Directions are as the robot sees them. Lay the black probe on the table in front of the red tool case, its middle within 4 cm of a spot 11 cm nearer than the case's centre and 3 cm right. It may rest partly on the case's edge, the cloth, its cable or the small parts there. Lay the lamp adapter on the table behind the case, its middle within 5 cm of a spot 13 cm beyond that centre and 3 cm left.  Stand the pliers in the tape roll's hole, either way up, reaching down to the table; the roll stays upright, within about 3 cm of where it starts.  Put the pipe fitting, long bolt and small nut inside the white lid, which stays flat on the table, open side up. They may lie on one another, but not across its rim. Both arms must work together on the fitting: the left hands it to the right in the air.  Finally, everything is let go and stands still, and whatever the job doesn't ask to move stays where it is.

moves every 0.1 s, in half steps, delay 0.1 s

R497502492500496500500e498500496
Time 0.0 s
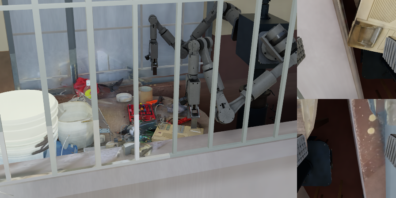C523 R507690797502600500490500600082e553658812 L542674589502600502494498600082e572653572

R492504469498486500500e493496487
R485506437496472500500e488492475
R480508404494460500500e483486461
R480510376494450500500e478482450
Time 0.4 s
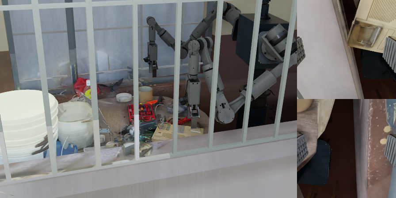C523 R504691784502600497471504595082e551657807 L542674589502600502494498600082e572653572

R486512354494444502500e477478442
R497514337494438502500e477474434
R512514330494434502500e478468430
R526514330496432502500e480464428
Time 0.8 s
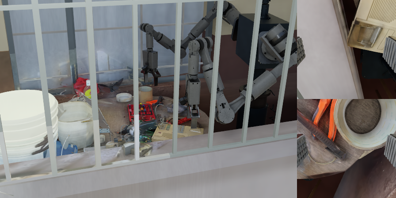C523 R503695748504600492430508571082e546651794 L542674589502600502494498600082e572653572

R537516336498432502500e482458426
R544518353500436504500e486458431
R548520373504440506500e489456433
R549522392505446506500e491456437
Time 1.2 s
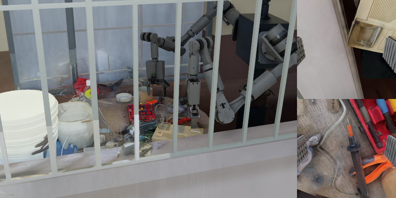C523 R512699715505600493404507529082e543643779 L542674589502600502494499600082e572653572

R543522415507454507500e494458445
R533522436507460507500e496464454
R524518456505470506500e499472464
R516512471505478506500e500480476
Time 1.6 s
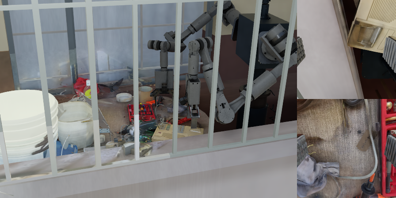C523 R520704699502600498400502499082e542636769 L542674589502600502494499600082e572653572

R507506487504488504500e499486486
Re498494498
R498500504
R498500504
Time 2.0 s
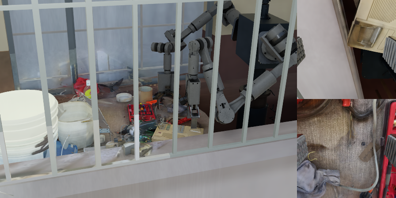C523 R522705697500600499400500493082e542634766 L542674589502600502494499600082e572653572

R498500504
R498500506
R498500504
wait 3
R498512500500500500460
R496524500500500500460
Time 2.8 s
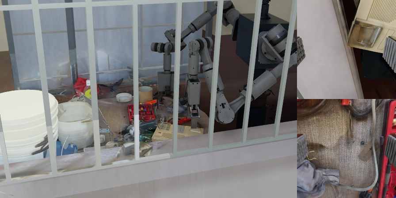C523 R521705697500600499400500494072e542634766 L542674589502600502494499600082e572653572

R496526500500500500460
R496528500500500500462
R496528500500500500482
R498528498e498496498
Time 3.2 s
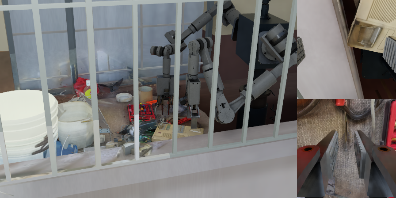C523 R520711697499600499400499494011e543635766 L542674589502600502494499600082e572653572

R498526498e498494498
R498522502
R500520500
R502516500
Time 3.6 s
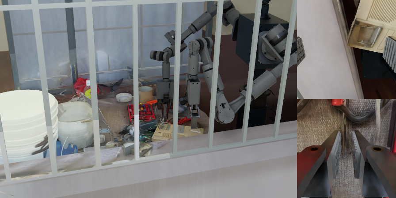C523 R519716696499600499400499494012e543635766 L542674589502600502494499600082e572653572

R502510502
R500506502
Re494488500
R500502500500500498488e494488500
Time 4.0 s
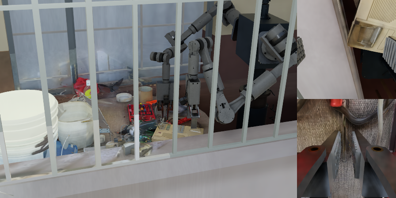C523 R520717696500600499400500494012e544635766 L542674589502600502494499600082e572653572

R498502502502500500488
R500502502502502500495
hold
hold
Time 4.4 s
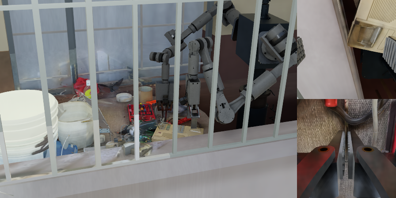C523 R518718696499600500400499494003e543634766 L542674589502600502494499600082e572653572

hold
R501498510
R503496518
R500496524
R498496528
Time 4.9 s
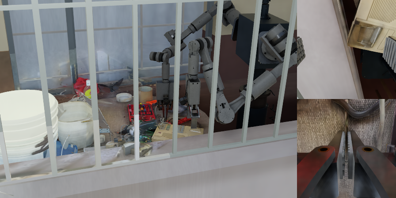C523 R519717699500600500400500494003e542635768 L542674589502600502494499600082e572653572

R496498520
R497490514
R499478512
R499474510
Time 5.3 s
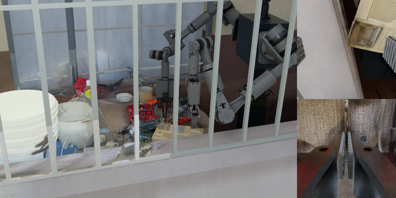C523 R519715703500600500400500494003e541635772 L542674589502600502494499600082e572653572

R497482508e487486513
R498480504e487484509
R498474504
R498472502
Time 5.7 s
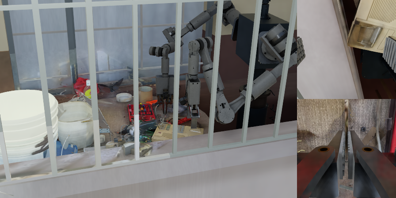C523 R520711705501600501400501494003e539633774 L542674589502600502494499600082e572653572

R498472502
R498472500
R500472500
R500472502
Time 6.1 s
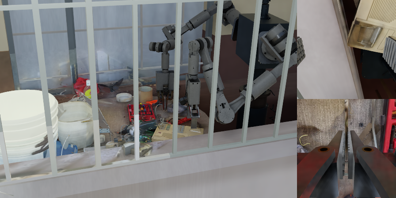C523 R520705705501600501400501494003e537630774 L542674589502600502494499600082e572653572

R498480500
R498492500
hold
hold
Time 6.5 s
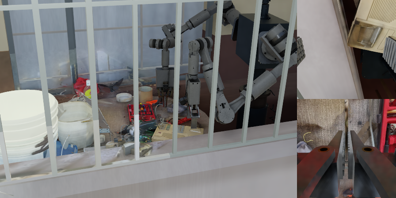C523 R519702705500600500400500494003e536629775 L542674589502600502494499600082e572653572

hold
R475500508500510502498e498498506
R415502537500536506498e491494517
R349504582503568510498e483486533
R309504631505590512498e479478540
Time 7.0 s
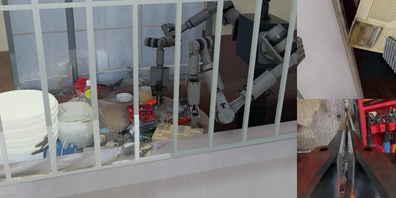C523 R501702713496600502403496522003e535627779 L542674589502600502494499600082e572653572

R309504673507598515498e476474548
R335506699507600511498e478472550
R378506697507588509498e480474547
R423504664506568504498e485478539
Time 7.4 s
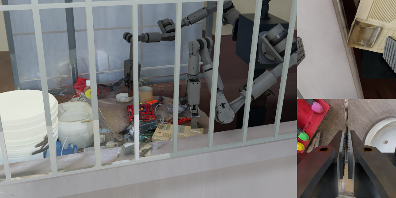C523 R466704754492599513443485581003e531623787 L542674589502600502494499600082e572653572

R464502601504540502498e492486523
R489502537502514500498e497496510
R498500506
hold
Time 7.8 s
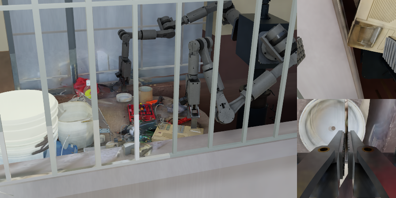C523 R461704767493598516458483589003e529620791 L542674589502600502494499600082e572653572

hold
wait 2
R500512500
R500524500
R502528500
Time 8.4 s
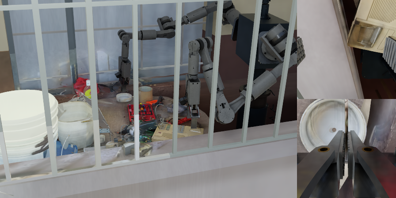C523 R460706766493599515458483589003e529620790 L542674589502600502494499600082e572653572

R502528500
R504528500
R504528500
R502524500
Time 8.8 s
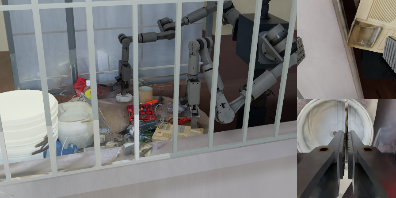C523 R461712766493599515458483589003e530622789 L542674589502600502494499600082e572653572

R502518500
R500514500
R500512500
R500510500
